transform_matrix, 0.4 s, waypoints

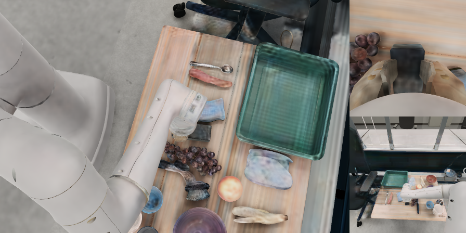R 443 -18 27, 0 0 -100, -4 100 0, 55. Camera 467 -296 1126, -5 28 -96, 99 17 0
matrix: -0.999 -0.038 0.000 0.443 -0.038 0.999 0.002 -0.018 0.000 0.002 -1.000 0.027; gripper: 0.055

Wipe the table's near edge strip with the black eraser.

matrix: -0.999 -0.041 -0.003 0.442 -0.041 0.999 0.002 -0.018 0.003 0.002 -1.000 0.052; gripper: 0.030
